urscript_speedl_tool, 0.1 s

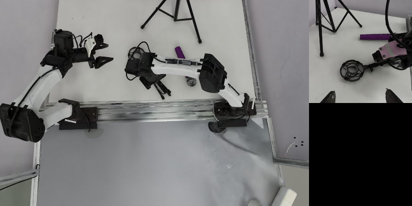R -4 922 326, 13 98 13, -79 18 -58, 66. L -209 778 403, 83 45 33, 37 -1 -93, 68. Camera 990, 0 98 22, 100 0 0

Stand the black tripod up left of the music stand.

speedl(in_tool([0.002, -0.009, 0.054, 0.02, 0.06, 0.05]), a=5) # right
rq_move(80) # right
speedl(in_tool([0.000, 0.000, 0.000, 0.00, 0.00, 0.00]), a=5) # left
rq_move(74) # left
